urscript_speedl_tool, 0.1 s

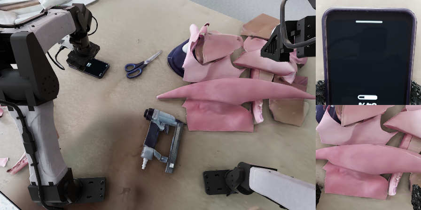R 291 257 242, -3 89 46, 100 0 8, 94. L -302 547 426, -28 96 10, 39 2 92, 83. Camera 566, 2 92 39, 100 -2 0

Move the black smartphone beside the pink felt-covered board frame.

speedl(in_tool([0.000, 0.000, 0.000, 0.00, 0.00, 0.00]), a=5) # right
rq_move(0) # right
speedl(in_tool([0.000, 0.000, 0.000, 0.00, 0.00, 0.00]), a=5) # left
rq_move(106) # left
